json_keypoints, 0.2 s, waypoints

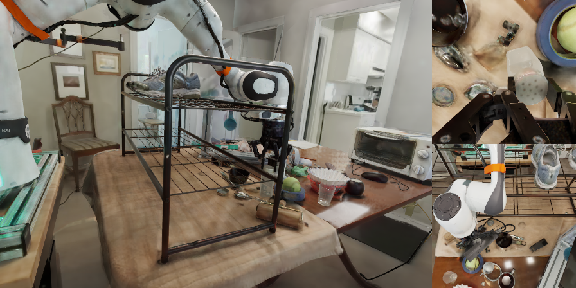R 726 -68 107, -1 -3 -100, 67 -74 1, 40. Camera 201 -661 358, 45 86 -23, 89 -45 7
{"arm": {"points": [727.4, -64.7, 226.7, 705.5, -45.4, 106.5, 746.2, -90.1, 107.1]}}

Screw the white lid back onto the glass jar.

{"arm": {"points": [726.7, -70.5, 223.7, 718.4, -62.7, 103.8, 727.0, -80.9, 103.7]}}
